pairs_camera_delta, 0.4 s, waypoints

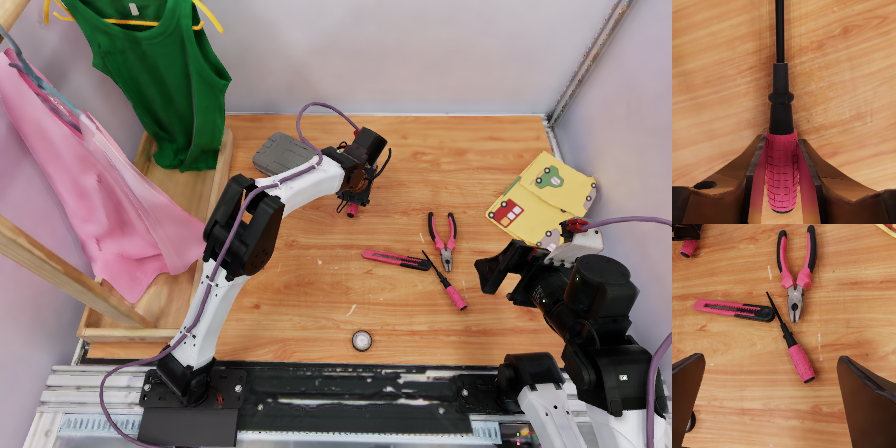R 291 74 697, -14 -53 83, 95 17 27, 88. L 50 -64 999, 18 1 98, 94 29 -17, 21. Camera 854, -2 -51 -86

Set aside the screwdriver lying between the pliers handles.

R: position x=+0 y=+0 z=+0 | L: position x=-22 y=-11 z=-88 rotation rx=+0.8 ry=+13.2 rz=+21.3 grip=-21
